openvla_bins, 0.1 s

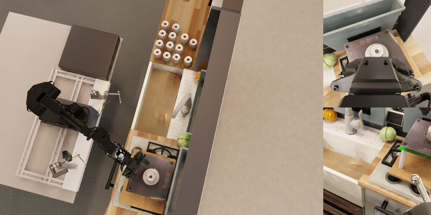R -75 214 1005, 49 53 69, -61 78 -17, 49. Camera 1241, 0 -21 -98

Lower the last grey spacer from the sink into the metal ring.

128 128 129 129 128 128 255
